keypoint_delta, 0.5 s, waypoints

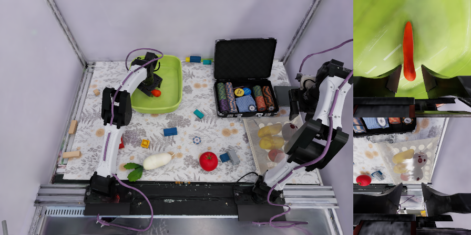R 467 751 443, -1 98 19, 100 1 -1, 59. L -140 924 718, -10 94 33, 57 -22 79, 62. Camera 950, -2 86 51, 100 2 0

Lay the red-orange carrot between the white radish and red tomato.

R500500500495500500504500500 L500497498475509466522491531
